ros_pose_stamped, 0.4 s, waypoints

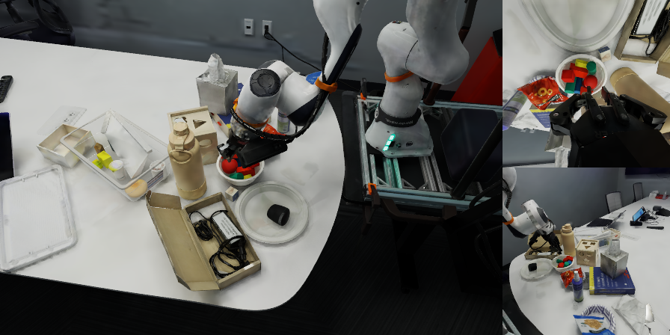R 489 242 122, 29 -21 -93, 74 67 8, 31. Camera 319 928 857, 11 -66 -74, -99 -16 0
pose: {position: {x: 0.4895, y: 0.2423, z: 0.1219}, orientation: {x: 0.405, y: 0.896, z: -0.037, w: 0.177}}
gripper: {position: 0.0309}

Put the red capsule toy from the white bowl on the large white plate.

pose: {position: {x: 0.4890, y: 0.2215, z: 0.1279}, orientation: {x: 0.572, y: 0.810, z: 0.067, w: 0.112}}
gripper: {position: 0.0537}
